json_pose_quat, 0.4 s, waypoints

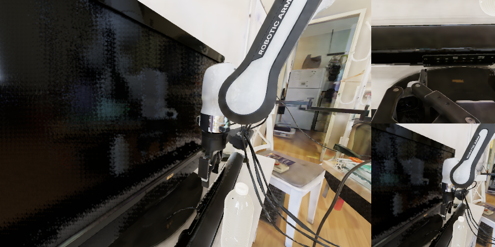R 55 533 120, 0 -1 -100, -95 30 0, 82. Camera -347 527 403, 94 22 -24, 24 -97 3
{"arm": {"position": [0.055, 0.533, 0.120], "rotation": [0.004, 0.591, -0.806, 0.001], "gripper": 0.082}}

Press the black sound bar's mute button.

{"arm": {"position": [0.055, 0.543, 0.116], "rotation": [0.000, 0.594, -0.805, 0.002]}}
